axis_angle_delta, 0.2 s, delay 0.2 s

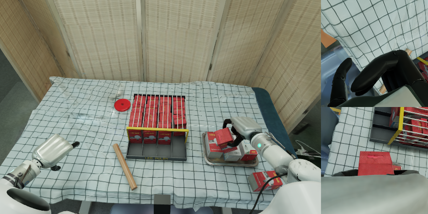R 367 -263 193, 4 49 -87, 99 11 11, 56, tips -13 88 127, -26 137 140, -30 84 91, -39 83 66, -55 82 58. L 281 357 168, 21 -7 -98, 84 -49 22, 86, tips 2 73 138, 14 149 148, 20 81 84, 34 84 73, 49 86 63. Camera -44 12 827, 66 -1 -75, 1 -100 2

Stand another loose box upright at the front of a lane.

right position: -0.9 5.3 -0.7; rotation: 1.00 -0.09 -0.04 12.7; gripper: 4.5; thumb: 0.0 -0.1 0.1; index: 0.0 0.0 0.0; ring: 0.0 0.0 0.0
left position: 0.0 0.0 0.0; gripper: 8.9; thumb: 0.0 0.0 0.0; index: 0.0 0.0 0.0
